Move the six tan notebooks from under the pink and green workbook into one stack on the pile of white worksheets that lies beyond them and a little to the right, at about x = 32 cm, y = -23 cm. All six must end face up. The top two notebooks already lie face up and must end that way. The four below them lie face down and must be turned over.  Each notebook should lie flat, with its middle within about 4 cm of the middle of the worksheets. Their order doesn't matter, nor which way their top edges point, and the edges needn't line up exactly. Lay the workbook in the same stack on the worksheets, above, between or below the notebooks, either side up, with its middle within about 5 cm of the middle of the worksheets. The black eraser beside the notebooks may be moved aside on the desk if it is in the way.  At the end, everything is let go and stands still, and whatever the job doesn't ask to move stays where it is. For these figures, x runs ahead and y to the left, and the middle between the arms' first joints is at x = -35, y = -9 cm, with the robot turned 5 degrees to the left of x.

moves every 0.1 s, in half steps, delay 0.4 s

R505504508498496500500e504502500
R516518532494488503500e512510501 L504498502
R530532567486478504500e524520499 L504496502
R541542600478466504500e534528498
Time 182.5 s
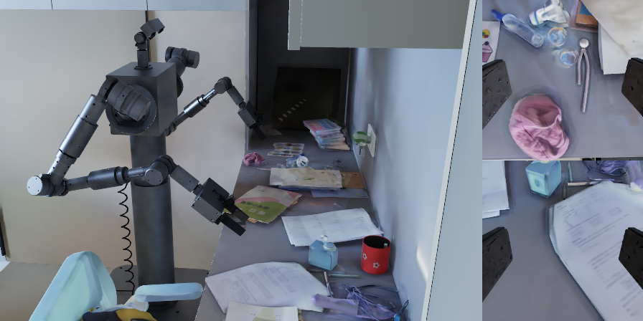C521 R500685595577563489486499401078e354661614 L526682815559580492487500401078e412678835

R549548631470454503500e546534499
R549544655462446500500e552536498
R546540678453438497500e560538497
R538532693447432492500e566538497
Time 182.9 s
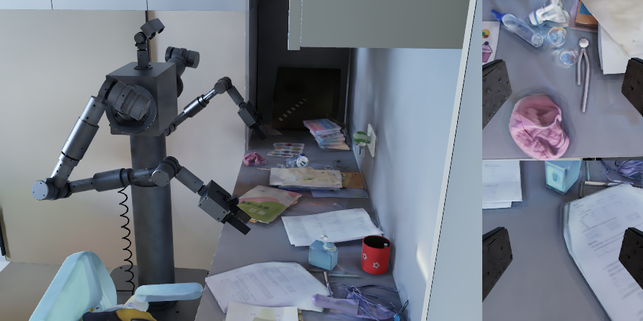C521 R504690605577564494499491400078e357664614 L526682815559580492487500401078e412678835

R526522702442430486500e570536496
R512512700442430482500e570534496
R501506689439432477500e572530496
R492500666443438472500e566524497
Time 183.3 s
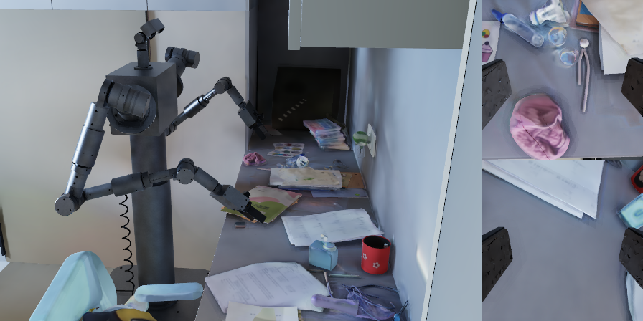C521 R513700639577563506540460418078e369671613 L526682815559580492487500401078e412678835

R485494640447446472500e560518497
R481494617455454473500e552516498
R483494586465466478500e538510500
R489496549481482488500e524506501
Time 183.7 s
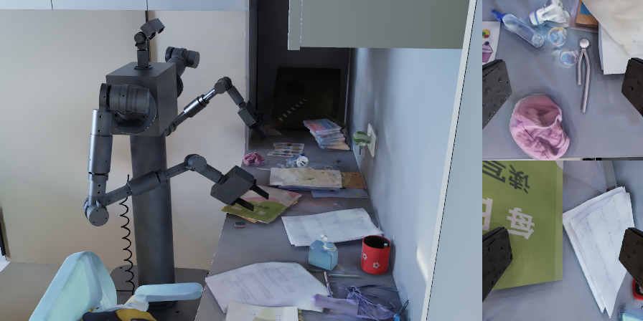C521 R515703679580558519561425472078e383678612 L526682815559580492487500401078e412678835

R498498520494494497500e510502501
R501500506
hold
hold
